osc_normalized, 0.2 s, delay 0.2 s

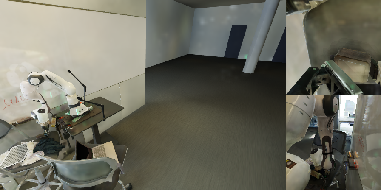R 344 -41 -7, 6 -15 -99, 39 91 -12, 57. Camera 516 1583 1074, -68 -59 -43, -66 75 0

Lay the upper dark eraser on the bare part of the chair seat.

[0.002, 0.000, 0.002, 0.000, 0.000, 0.000, 0.61]
